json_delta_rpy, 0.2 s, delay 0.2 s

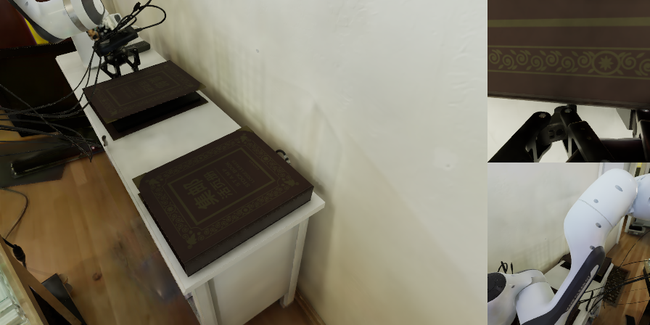R 617 411 23, 20 -12 -97, -96 16 -22, 46. Camera 182 -589 570, 50 52 -69, 70 -72 -3

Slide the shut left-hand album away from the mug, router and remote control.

{"arm": {"position": {"x": -4.2, "y": -21.7, "z": -2.2}, "rotation": {"roll": -0.4, "pitch": 3.3, "yaw": -1.0}}}
